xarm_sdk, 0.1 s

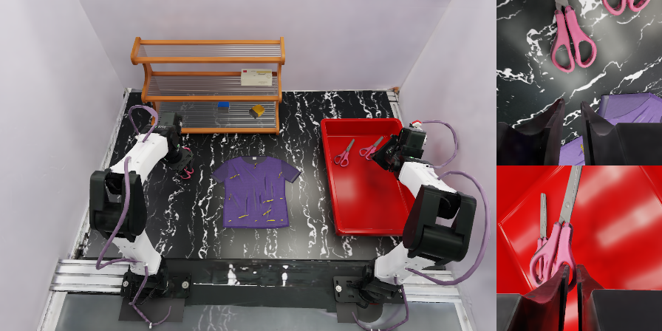R 415 -380 87, 73 -8 -68, -46 -79 -41, 8. L 358 263 73, 26 9 -96, 80 -57 16, 17. Camera -142 32 947, 51 2 -86, 2 -100 -1
right.set_servo_cartesian([414.8, -379.6, 86.6, -148.9, -37.7, -50.7])
right.set_gripper_position(83)
left.set_servo_cartesian([358.4, 262.8, 73.0, 170.3, -13.1, 56.6])
left.set_gripper_position(169)

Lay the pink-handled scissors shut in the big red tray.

right.set_servo_cartesian([429.3, -388.2, 72.0, -145.8, -40.0, -52.7])
right.set_gripper_position(0)
left.set_servo_cartesian([368.2, 274.0, 59.4, 170.3, -14.8, 58.2])
left.set_gripper_position(176)
